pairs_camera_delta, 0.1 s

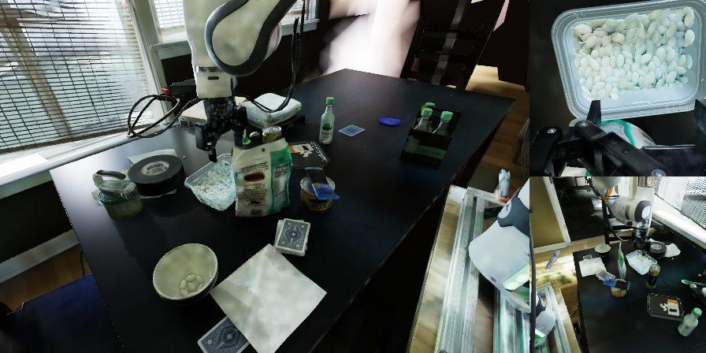R -96 -58 652, 3 81 58, 62 -47 62, 86. Camera 467, -3 -81 -58

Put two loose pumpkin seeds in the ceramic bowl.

position x=+6 y=+33 z=+21 rotation rx=+0.0 ry=-0.8 rz=-0.6 grip=-28
